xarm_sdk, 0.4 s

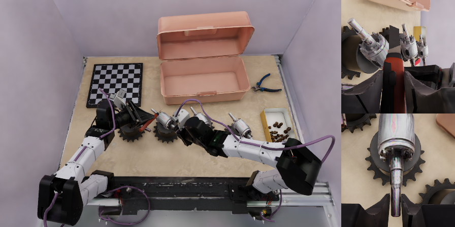R 225 -1 97, 54 57 -62, 74 -67 3, 16. L 269 132 167, 59 -71 -39, -1 -48 88, 31. Camera -145 12 977, 47 3 -88, 2 -100 -3
right.set_servo_cartesian([224.9, -0.9, 96.8, 177.3, -51.9, 50.3])
right.set_gripper_position(151)
left.set_servo_cartesian([268.7, 131.8, 167.0, 113.8, -16.6, 32.3])
left.set_gripper_position(295)

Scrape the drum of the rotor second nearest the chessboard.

right.set_gripper_position(0)
left.set_servo_cartesian([266.8, 130.7, 166.0, 113.1, -16.1, 32.0])
left.set_gripper_position(0)
